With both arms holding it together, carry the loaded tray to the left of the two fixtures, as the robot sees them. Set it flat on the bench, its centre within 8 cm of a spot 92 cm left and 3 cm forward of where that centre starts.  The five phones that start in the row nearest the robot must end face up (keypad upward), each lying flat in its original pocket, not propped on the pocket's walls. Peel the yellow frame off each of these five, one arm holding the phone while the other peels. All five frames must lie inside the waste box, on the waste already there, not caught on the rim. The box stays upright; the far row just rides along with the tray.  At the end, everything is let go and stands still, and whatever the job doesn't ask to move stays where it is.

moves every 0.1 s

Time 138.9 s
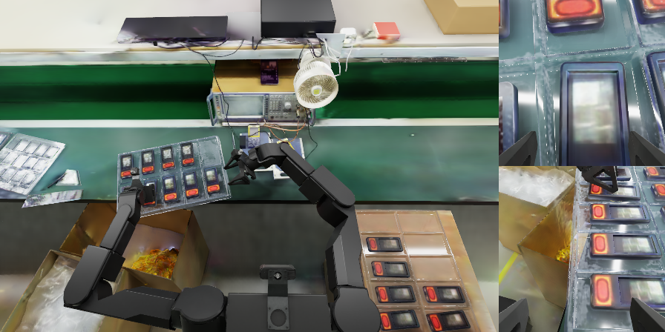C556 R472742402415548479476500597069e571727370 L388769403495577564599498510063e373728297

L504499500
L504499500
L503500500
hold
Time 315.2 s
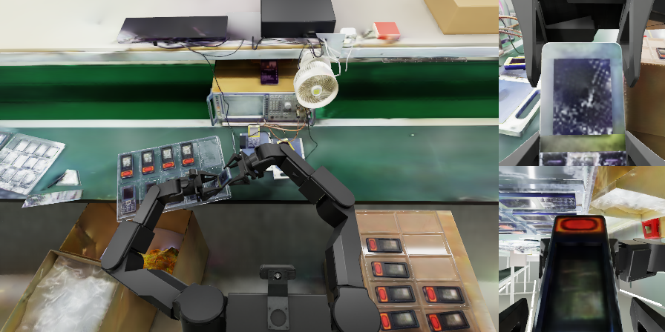C556 R472742402415548479525500403069e572728370 L466749400597508523524500403054e384744325

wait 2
R512493503 L491495499498497500490
R524486506 L483489498496495501490
R534483512 L479484494497495502490
R527491512 L483490498499496502490
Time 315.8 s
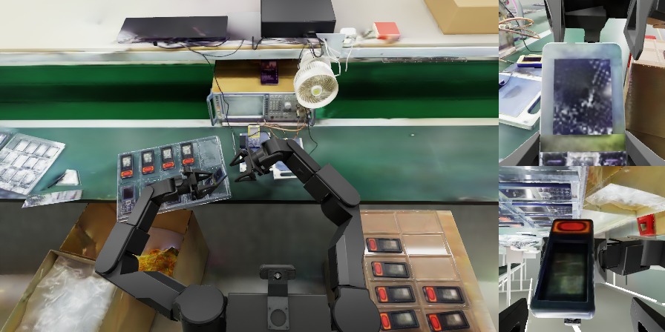C556 R479735403415547477526500403070e575725369 L460745401595511530530498405054e382741321

R525493511 L494500500496495502490
R528491508 L502506502493492503490
R536485513 L505506497493492504490
R526491514500504500500 L502501494496496502490
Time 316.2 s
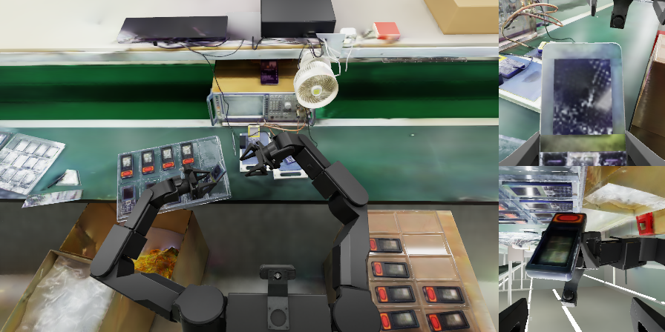C556 R489730406415547477526500403070e581721368 L460746403590517540542492409054e380739318

R524493511 L502502494496496502490
R528491507 L502504500494492503490
R537486513 L502504497494492504490
R527491513501503499500 L504501495496497502490
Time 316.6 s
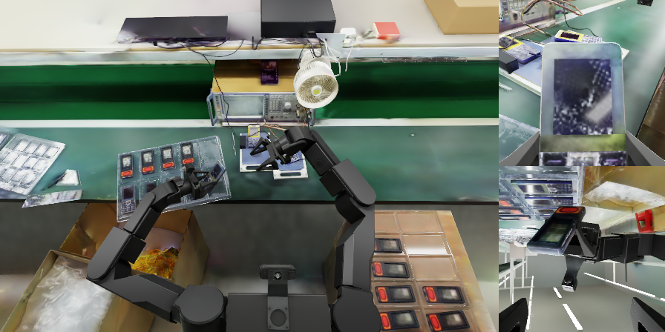C556 R499725408414546477526500403070e585717367 L459747404584524549552489416054e379737316

R511500508 L504503496495494503490
R502506501 L500507502491487505490
R501506501 L503506497490487505490
R501506500 L506504497491488505490
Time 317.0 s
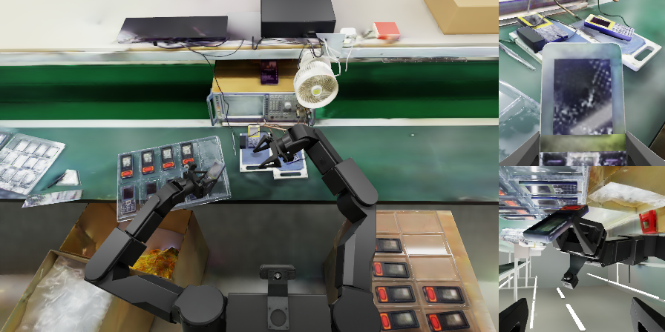C556 R500724409414546478525500403070e586716367 L458749408570536562570484431054e379735315

R501504500 L507505497491488505490
R501503500 L507506498491488505490
R501502501 L509506498491488505490e506504513
R501502501 L513506500491489505490e509506520
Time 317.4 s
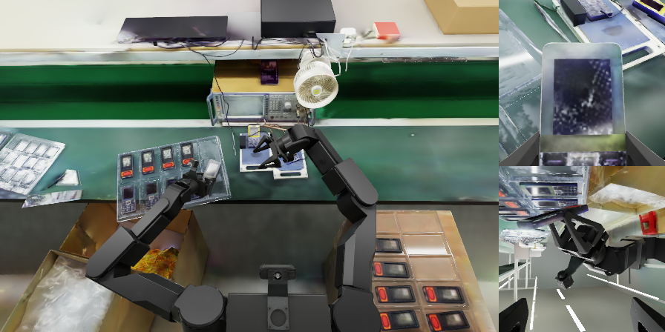C556 R500725409414547478525500403070e586716367 L455753409549552570586482453054e380735318

L516504500492490504490
L510501502493488504490
L510503502492488505490
L511508502491488506490
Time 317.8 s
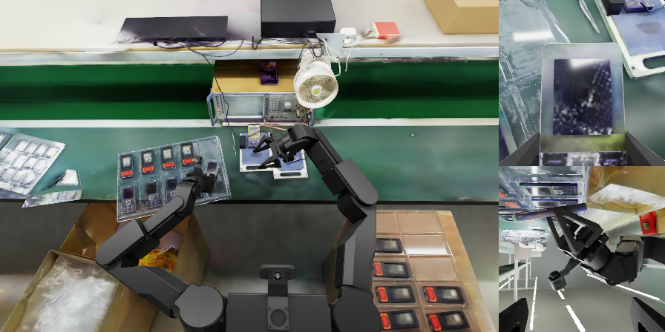C556 R500725409414547479525500403070e586716367 L455754411528563572596483477054e385734328

L512507503491489506490
L510506503491489506490
L507506505491487506490
L506508506491486506490
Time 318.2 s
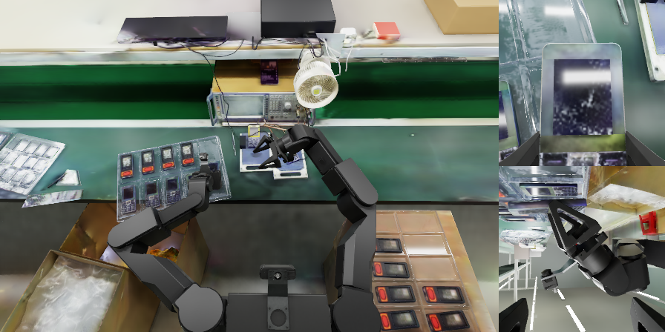C556 R500725409414547478525500403070e586716367 L457756412509574567599489499054e393729340

L503509508491486506490
L501509508490486507490
L498512508493490506490
L499514507497495504490
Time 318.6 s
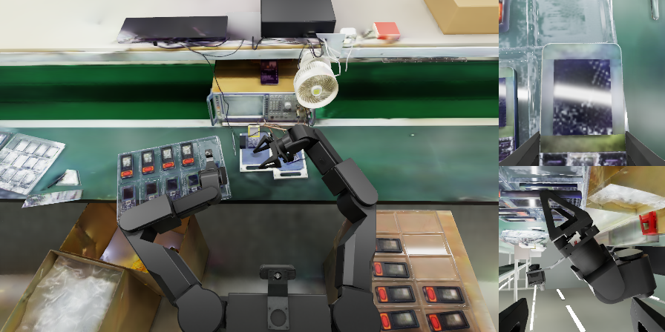C556 R500725409414547478525500403070e586716367 L458759414494580559599496515054e402722349

L496518502497496502490
L498517502498497502490
L500518501498498502490
L501519500496498502490
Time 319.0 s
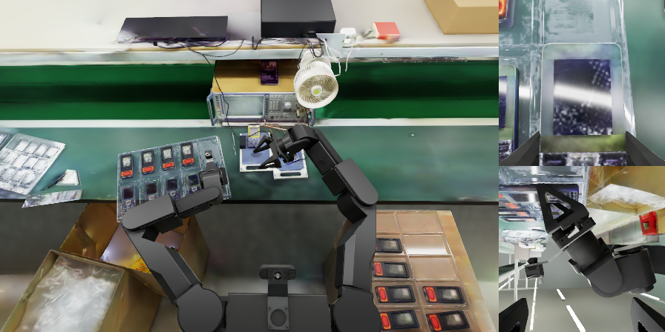C556 R500725409414547478525500403070e586716367 L457762415491581558598498519054e403723350

L499517500497498502490
L500516501497498502490
L499516500497498501490
L500514500497499501490
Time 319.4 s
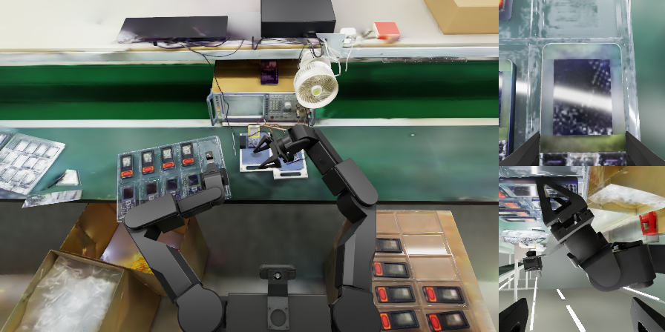C556 R500725409414547478525500403070e586716367 L457765415489582557598499521054e405724351

L499511500
L499508500
L500508500
L500508500
L500508500
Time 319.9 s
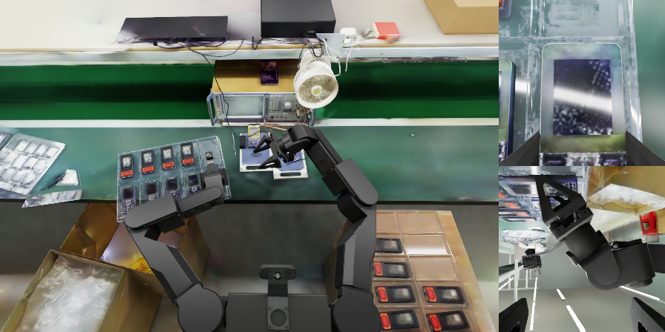C556 R500725409414547478525500403070e586716367 L457765415488582556598499522054e405725351

L500508499
L500505499
L500502500
hold
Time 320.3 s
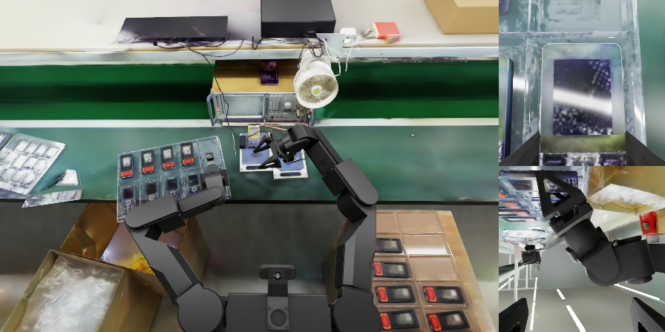C556 R500725409414547478525500403070e586716367 L457767415488582555598500522054e405725352

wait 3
L500505500
L500509500
L500511499
L500508500
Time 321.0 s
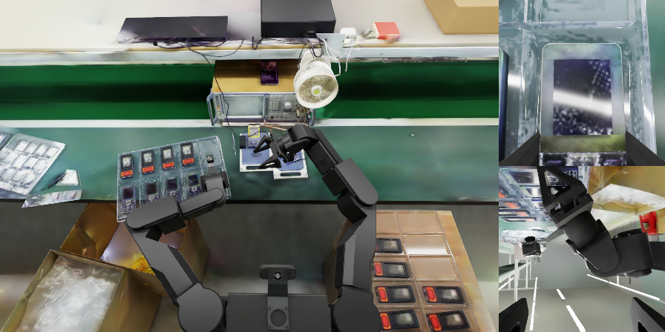C556 R500725409414547478525500403070e586716367 L457771415487583554598500522054e405727352

L500505501
L501505501
L501504502
L501501502
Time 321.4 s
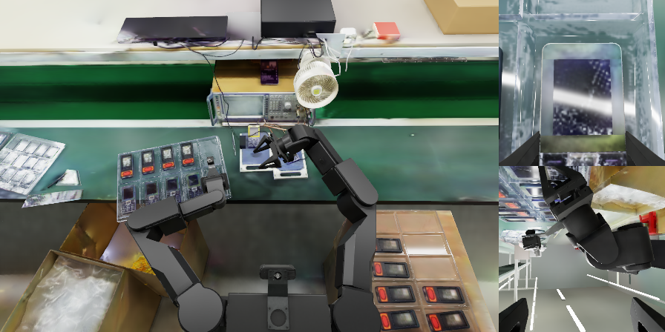C556 R500725409414547478525500403070e586716367 L457773415487583555598501522054e405729352

hold
hold
hold
hold
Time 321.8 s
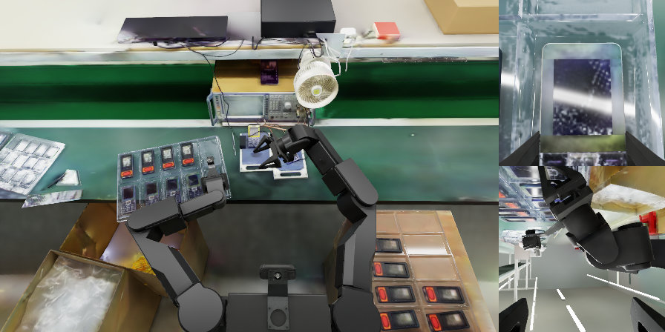C556 R500725409414547478525500403070e586716367 L457773415487583555598500522054e405730352

hold
hold
hold
L500500501500500500514
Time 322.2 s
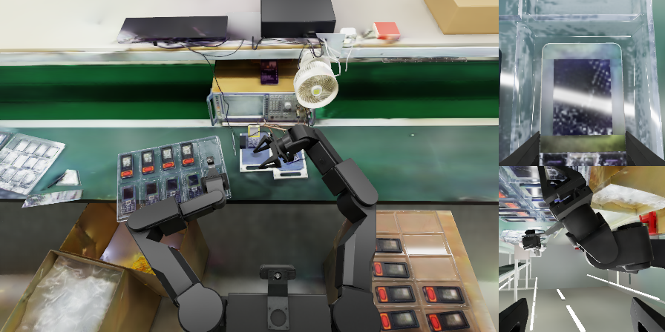C556 R500725409414547478525500403070e586716367 L457773415488583555598500522055e405730352

L500500501500500500506
hold
hold
hold
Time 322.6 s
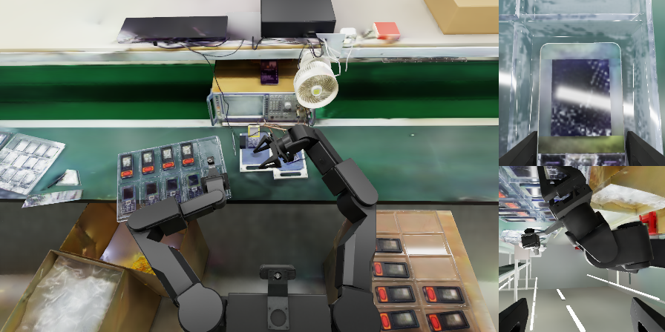C556 R500725409414547478525500403070e586716367 L457774415488583555598500522059e405729351

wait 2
L496480498501502500500
L493462497501504500500
L482450495502509500500
L473452490502513500500
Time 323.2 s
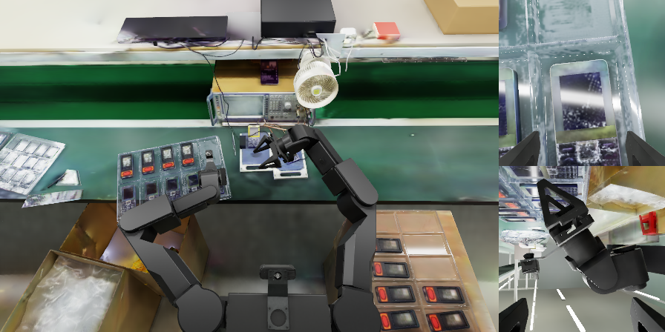C556 R500725409414547478525500403070e586716367 L454762415494583556599501510059e400723347

L466460486502513500500
L469460486502513500500
L482469492502507499500
L492484497
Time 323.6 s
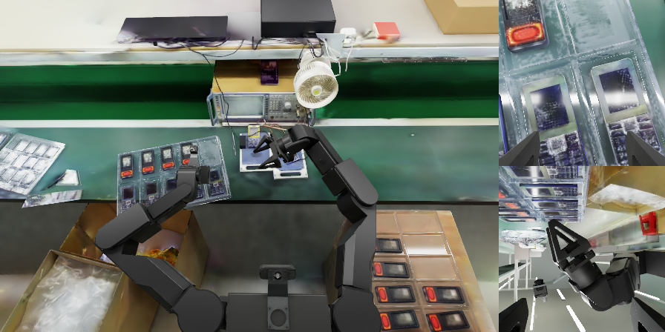C556 R500725409414547478525500403070e586716367 L444751411501582557600501497059e389719334

L502497497
L503498498
L503498498
L502498498
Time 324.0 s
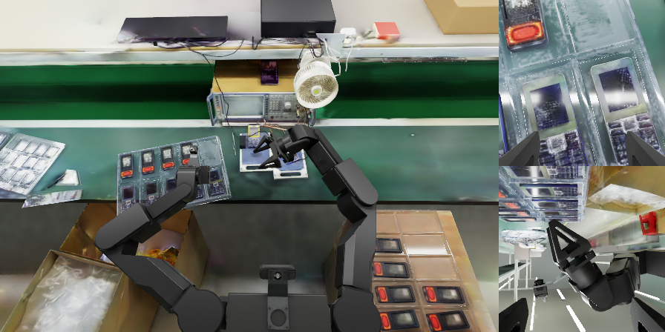C556 R500725409414547478525500403070e586716367 L444751411501582557600500497059e389718334

L502497498
L502497499
L501498499
hold
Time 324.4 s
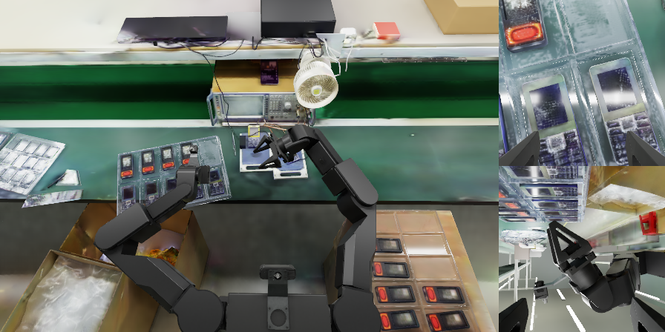C556 R500725409414547478525500403070e586716367 L444750411502582557600500497059e389718334

hold
hold
hold
hold
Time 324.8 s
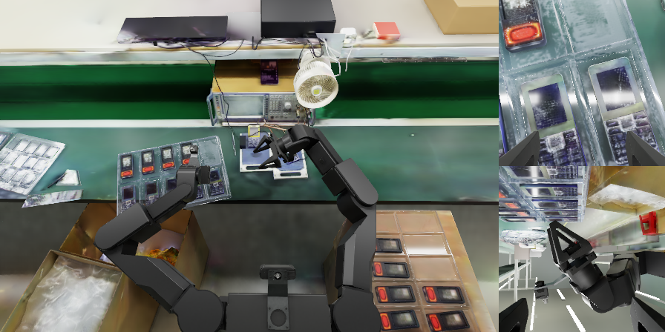C556 R500725409414547478525500403070e586716367 L444750411502582557600500496059e389718334

hold
hold
hold
hold
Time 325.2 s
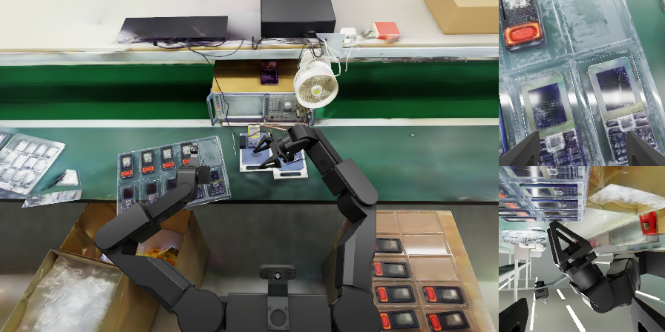C556 R500725409414547478525500403070e586716367 L444750411502582557600500496059e389718334

hold
hold
hold
hold
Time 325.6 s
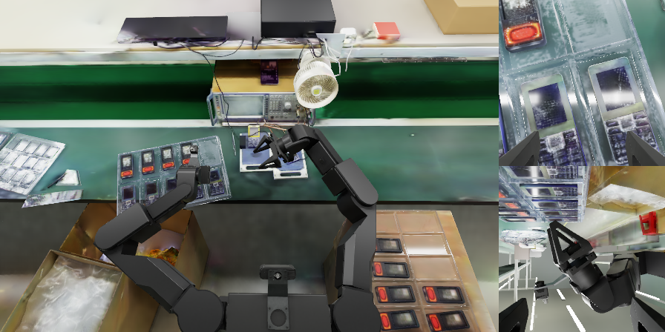C556 R500725409414547478525500403070e586716367 L444750411502582557600500496059e389718334

done
